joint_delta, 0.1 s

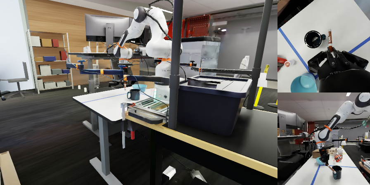R joints -24 29 9 -114 2 125 25, 505 -107 151, -29 20 -94, 66 75 -5, 18. Camera -572 866 430, 66 -71 -25, -73 -68 0

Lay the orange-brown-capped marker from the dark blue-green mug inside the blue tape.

R504647515659512421472483
